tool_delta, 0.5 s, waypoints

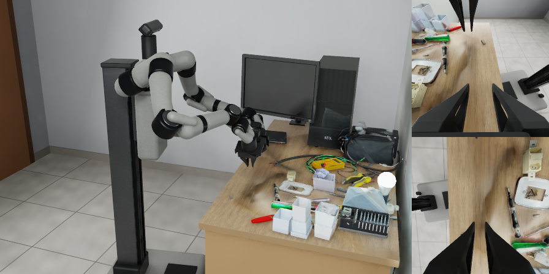R 178 715 1646, 11 94 32, 95 -1 -31, 17. L 204 739 1813, -31 50 -81, -93 0 36, 41. Base. Camera 829, 0 34 94, 100 0 0

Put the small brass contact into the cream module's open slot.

R500500500500500500499 L500500500500500500500 B524496505
